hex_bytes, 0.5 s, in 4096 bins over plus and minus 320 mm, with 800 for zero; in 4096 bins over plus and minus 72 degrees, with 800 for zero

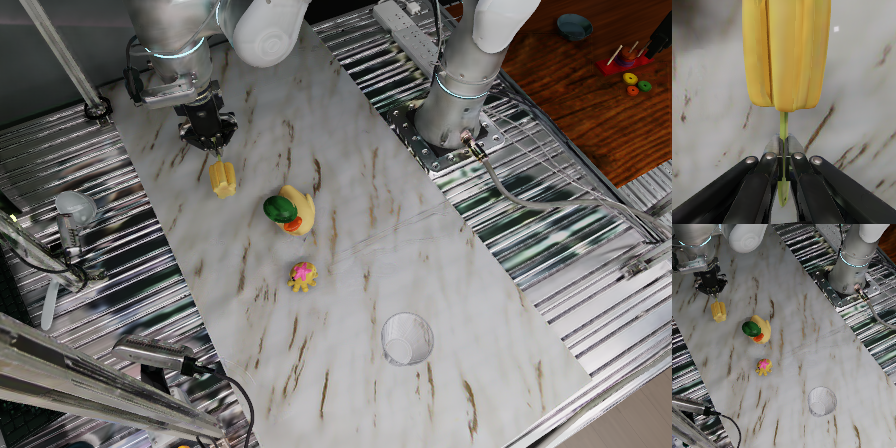R -245 821 604, 1 100 1, -95 1 -30, 1. Camera 896, 2 89 46, 100 -3 0

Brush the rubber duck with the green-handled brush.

99667466C7FD802A12FFF
